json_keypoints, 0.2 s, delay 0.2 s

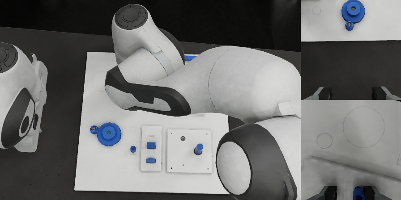R 618 48 31, -1 0 -100, 96 28 -1, 32. L 466 261 117, -1 0 -100, -100 -2 1, 48. Camera 147 -15 1021, 38 2 -92, 5 -100 0
{"right": {"points": [618.4, 47.7, 151.2, 592.6, 40.5, 31.4, 642.7, 54.9, 31.1]}, "left": {"points": [466.8, 261.1, 237.5, 432.4, 260.3, 117.7, 500.0, 261.3, 117.3]}}

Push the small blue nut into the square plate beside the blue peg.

{"right": {"points": [627.1, 54.5, 160.6, 601.0, 47.7, 40.6, 652.5, 62.8, 40.5]}, "left": {"points": [467.0, 261.1, 237.4, 431.5, 260.3, 117.6, 501.3, 261.4, 117.2]}}
